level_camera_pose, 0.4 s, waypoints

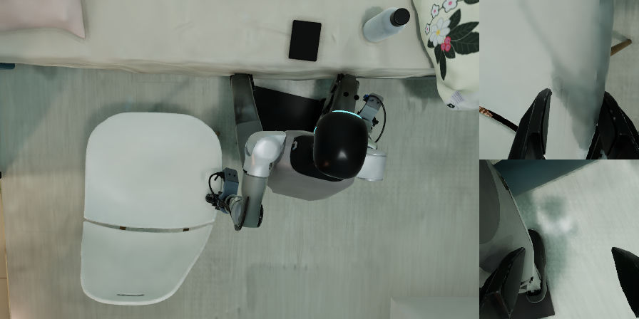R 436 1628 -49, 20 90 39, 90 -2 -43, 78. L -100 1446 -337, -51 86 -5, 84 48 -26, 36. Camera 1898, -1 99 -14, 100 1 0
R609907238520590539590498457078 L475861166449586495584548474036

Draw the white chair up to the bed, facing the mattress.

L474861173449586499583549475000
